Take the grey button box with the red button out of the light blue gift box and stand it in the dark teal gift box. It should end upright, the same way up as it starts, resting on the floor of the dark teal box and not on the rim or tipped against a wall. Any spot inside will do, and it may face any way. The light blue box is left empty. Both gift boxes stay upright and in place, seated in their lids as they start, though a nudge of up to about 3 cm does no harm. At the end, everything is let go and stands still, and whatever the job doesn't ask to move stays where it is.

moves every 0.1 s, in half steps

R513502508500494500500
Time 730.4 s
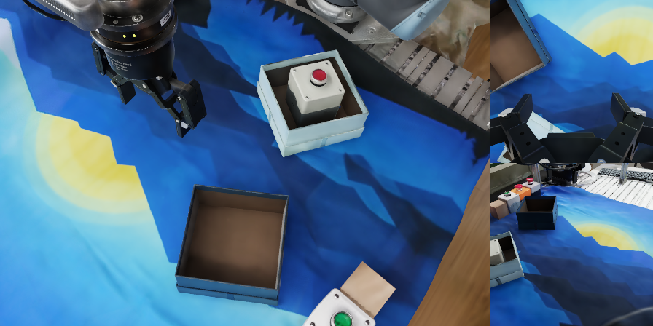C560 R475638345502600500583498444089

R524506516500488500500
R557512538500474500500
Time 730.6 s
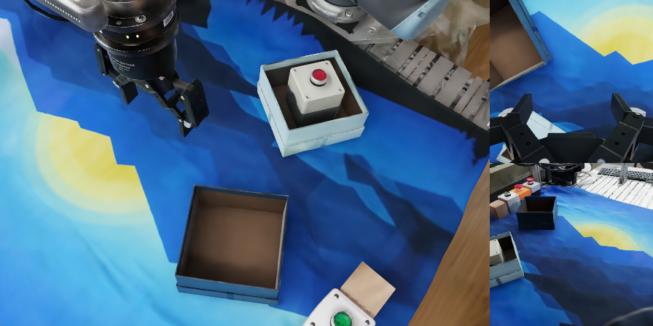C560 R476638346503600501584498446089

R586516559500462502500
R622524583498444502500
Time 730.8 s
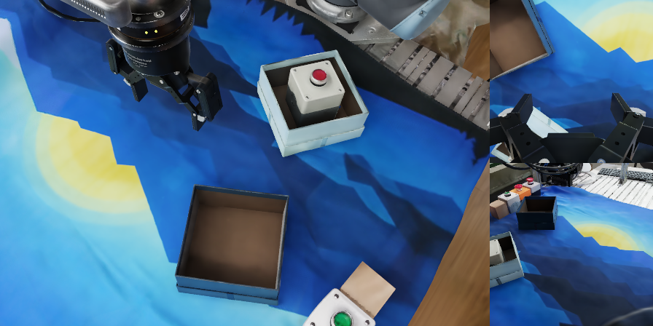C560 R481639349503600501588498452089

R651532604498432502500
R671538618498422502500
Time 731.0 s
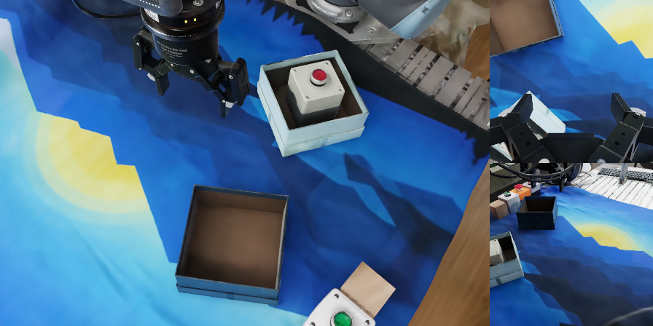C560 R489641355502600501593498464089

R682540625498416502500
R688544628497414504500
